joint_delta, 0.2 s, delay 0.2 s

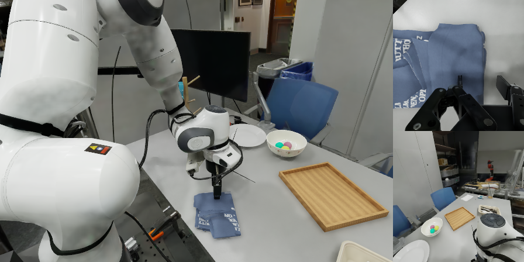R joints 50 37 -19 -136 51 164 20, 418 167 23, -2 0 -100, 58 82 -2, 59. Camera 61 -300 631, 46 74 -50, 83 -56 -7

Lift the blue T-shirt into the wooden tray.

R487508514505511511486501
